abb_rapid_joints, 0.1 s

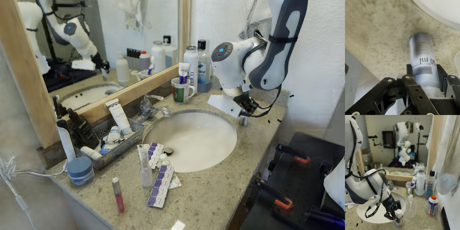R joints 17 21 -34 -145 -61 152 144, 379 -212 58, -12 -56 -82, 98 -22 1, 36. Camera 127 571 511, 54 -66 -52, -78 -63 -1
MoveAbsJ [16.7,20.5,-33.6,-145.5,-61.2,151.7,144.2], vmax, fine, tool0;
g_MoveTo 36.0;

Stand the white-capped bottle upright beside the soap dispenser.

MoveAbsJ [16.5,21.1,-33.3,-144.7,-60.4,151.7,143.6], vmax, fine, tool0;
g_MoveTo 68.7;
